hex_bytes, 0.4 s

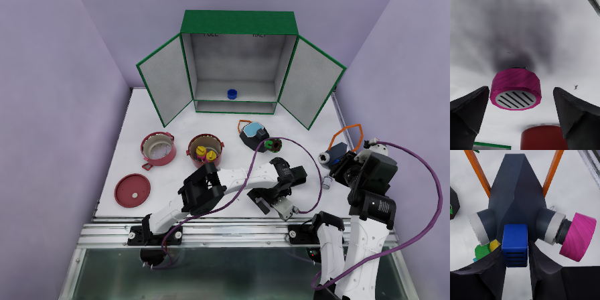R 386 655 299, 20 57 79, 90 22 -39, 24. L 137 816 267, -2 100 -1, -76 -2 -65, 80. Camera 850, 0 87 49, 100 0 0

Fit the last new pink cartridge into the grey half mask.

800800800800800800FFF7FD8007FC800800800017
